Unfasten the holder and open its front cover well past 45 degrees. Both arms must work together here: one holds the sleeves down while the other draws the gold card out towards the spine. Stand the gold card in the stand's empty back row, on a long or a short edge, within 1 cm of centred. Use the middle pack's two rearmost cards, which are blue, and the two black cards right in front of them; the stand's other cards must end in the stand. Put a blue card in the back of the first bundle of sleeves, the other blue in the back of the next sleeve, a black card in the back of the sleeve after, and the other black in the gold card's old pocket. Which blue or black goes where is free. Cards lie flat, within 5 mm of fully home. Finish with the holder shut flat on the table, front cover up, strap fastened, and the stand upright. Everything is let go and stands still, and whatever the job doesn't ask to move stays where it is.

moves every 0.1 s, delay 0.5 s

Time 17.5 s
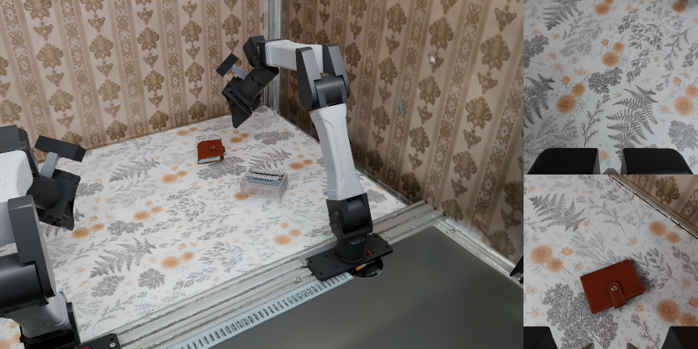C533 R484660561437576515523500597033 L408656441525575561592502460000

R493523506497492499500 L507514490496504498500
R494524504497492499500 L507514490495503498500
R495525502496493499500 L506514489495502498500
R495524502496494499500 L505511492496502498500
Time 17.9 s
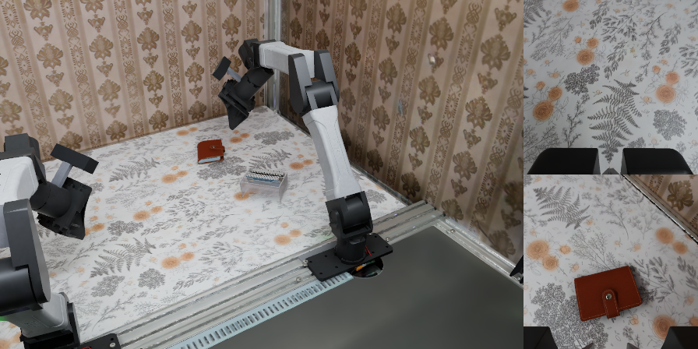C533 R481663566436577508512499599033 L413660438533576556585502447000

R495523502496494499500 L503507495
R496523502496494498500 L502503498
R497522501496495499500 L501502499
R498521499497496499500
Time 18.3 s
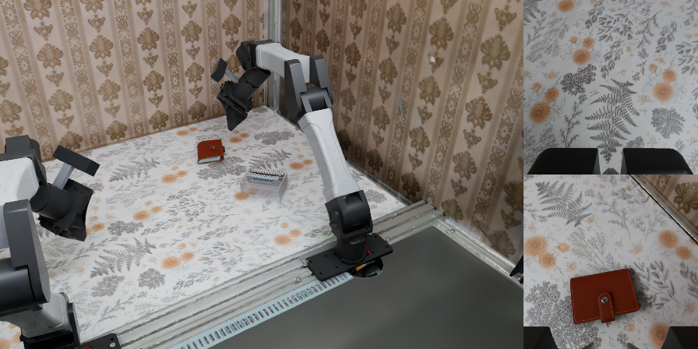C533 R480665568437577505506498600033 L414660438534576555584502446000

R499519497496498499500
R500518496496498499500
R500518496496498499500
R500518496496499499500
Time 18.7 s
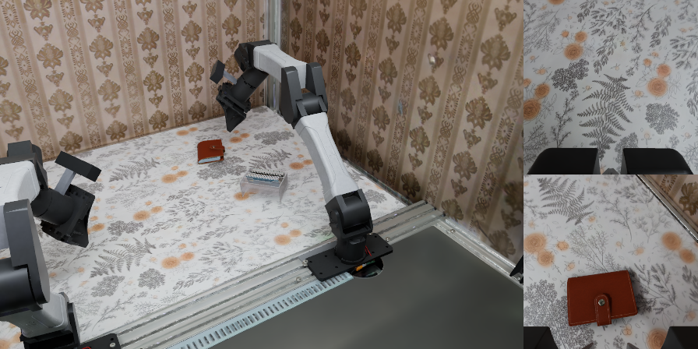C533 R478667570437578502501499600033 L415663436536577553583499444000

R500517496496499499500
R501513496496499499500
R501509497497499499500
R500505498
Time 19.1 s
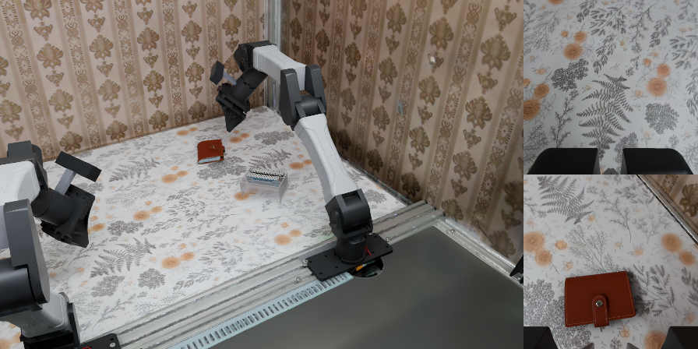C533 R478668571437578501499498600033 L415663436536577552583499444000

R499497502
R499493502
R499493503
R500494502
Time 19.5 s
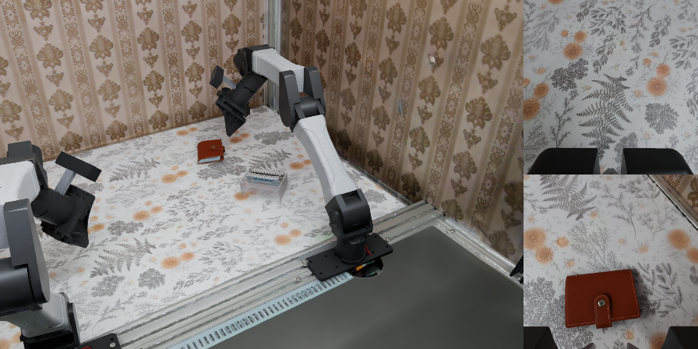C533 R478672570438578498498502600033 L415663436536577552583499444000

R500495501
hold
hold
R500508498500500500505
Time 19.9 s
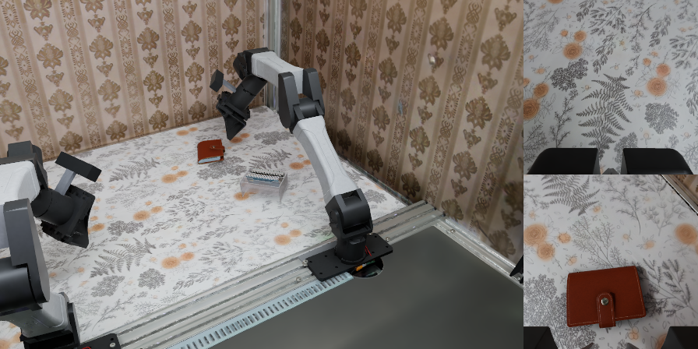C533 R478674569438578496498503600033 L415663436536577552583499444000

R499517497500499499505
R500523494
R500518494500498498500
R499509495
R497504496502497499500
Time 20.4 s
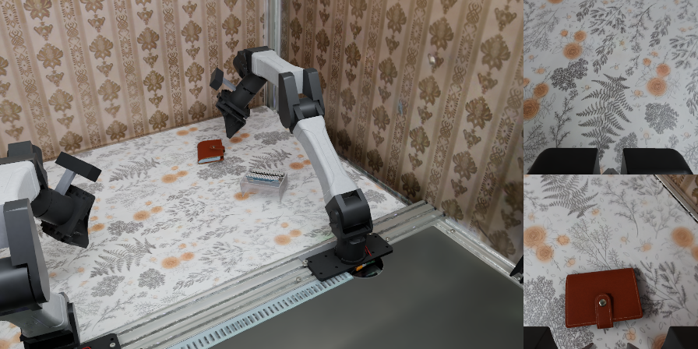C533 R478673570438578497498502600034 L415663436536577552583499444000

R497505497502497498500
R497505497502498498500
R498508497501498498500
R498511497500497497500
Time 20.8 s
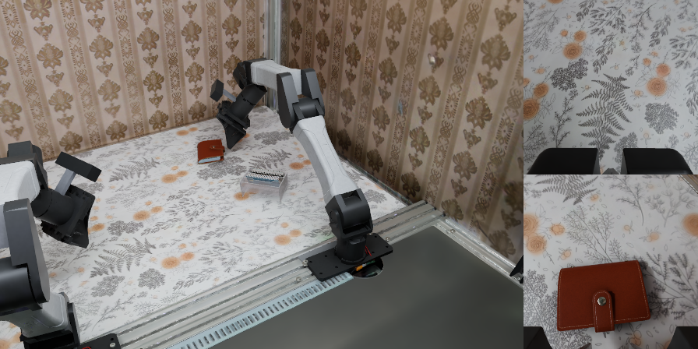C533 R478682569438579495497504600038 L415663436536577552583499444000

R500511496500498497500
R498512497500498497500
R497514498500499497500
R496514498500499497500
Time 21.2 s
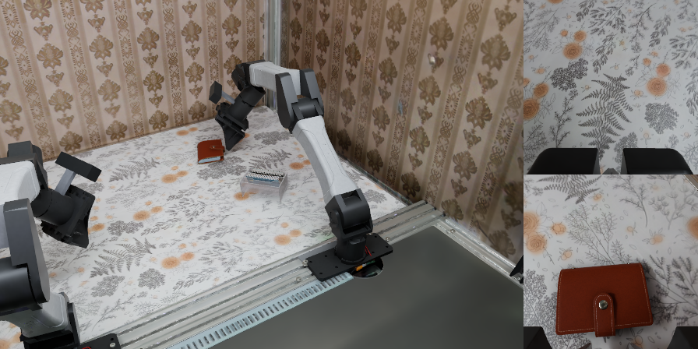C533 R477682569438579495495502600038 L415663436536577552583499444000

R495514498499500497500
R497514499499500497500
R498512500
R500510500500501497492
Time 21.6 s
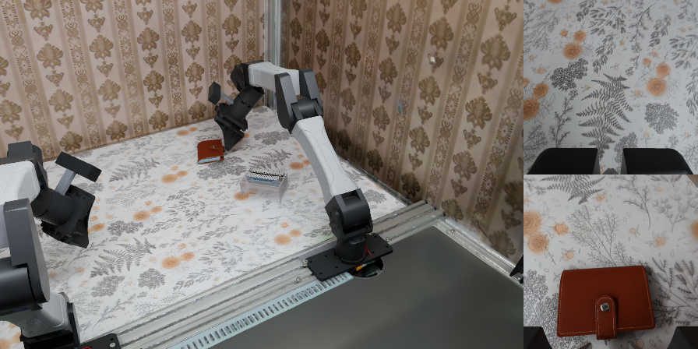C533 R476682569438579494493502600038 L415663436536577552583499444000

R501509500500501497492
R501509500500501497483
R501509500500501497483
R501508500500501498486
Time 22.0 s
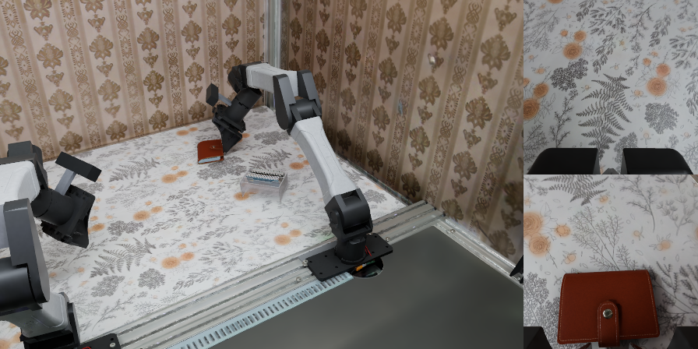C533 R475684568439579493492502600038 L415663436536577552583499444000

R501508499499501498488
R501508498499501498492
R502508497498500498492
R502508497498500498492
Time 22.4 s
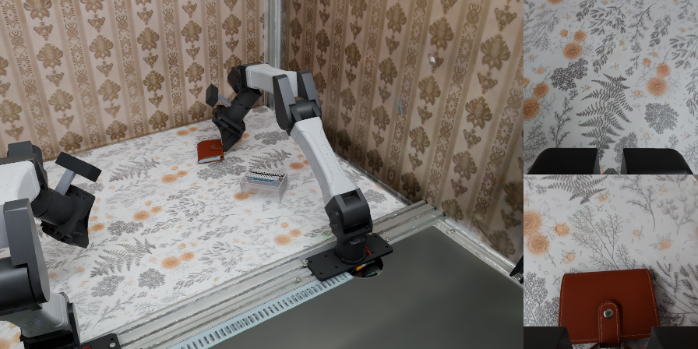C533 R475684568439579494492501600020 L415663436536577552583499444000

R501507498
R502507498
R501507498
R501507497
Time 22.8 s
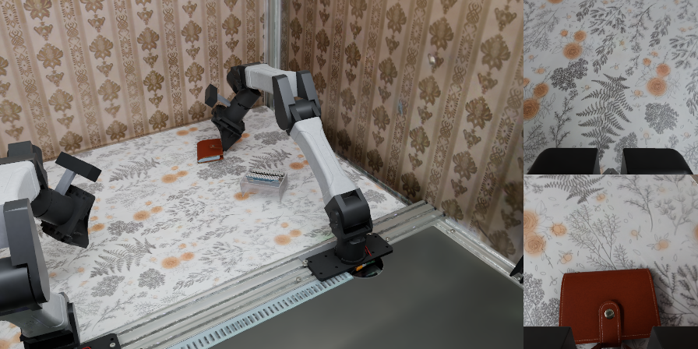C533 R474684569440579495492500600018 L415663436536577552583499444000

R501506497
R501506497
R501506498
R501506498
R501506498
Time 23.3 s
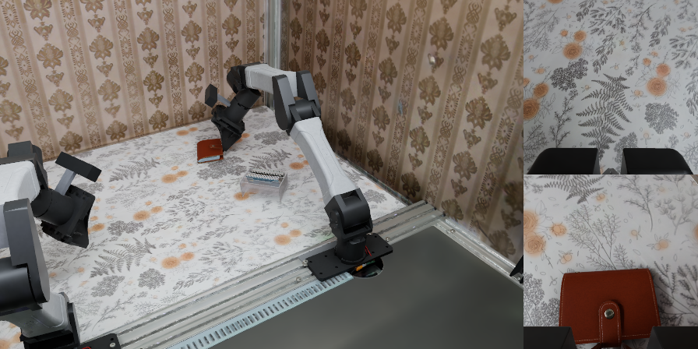C533 R474684569440580495492500600018 L415663436536577552583499444000

R501506498
R501506498
R501506497
R501503497
R501499497
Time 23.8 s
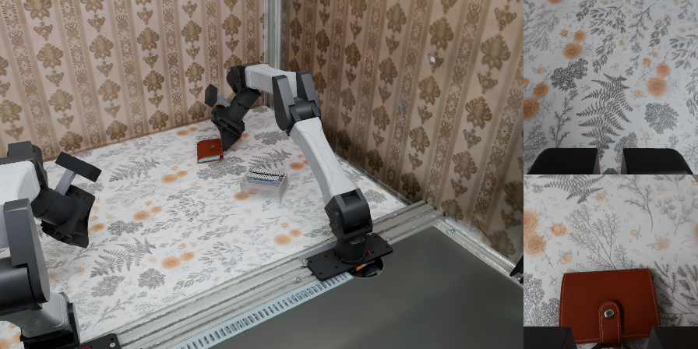C533 R474684569440580495492501600018 L415663436536577552583499444000

R501496498
R500493499
R500490499
R500487499
R498485494500506501490
R496483488500512501490
R495482480499517501490
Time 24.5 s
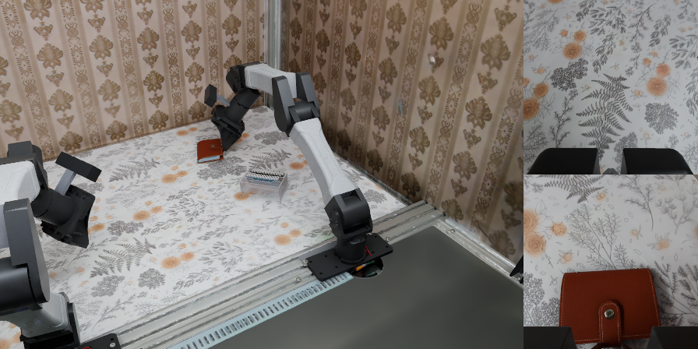C533 R474684569440580494492501600018 L415663436536577552583499444000

R494480475498519500490
R492479469496520501490
R490477465496520502490
R488477459496521503490
